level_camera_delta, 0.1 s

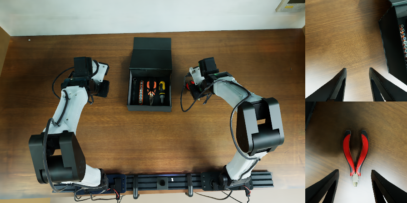R 197 873 375, -11 96 26, 91 -1 42, 53. L -222 790 359, 9 91 40, 98 0 -22, 40. Camera 914, -1 94 35, 100 1 0

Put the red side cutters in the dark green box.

R501519497496500499501 L500500500500500500501
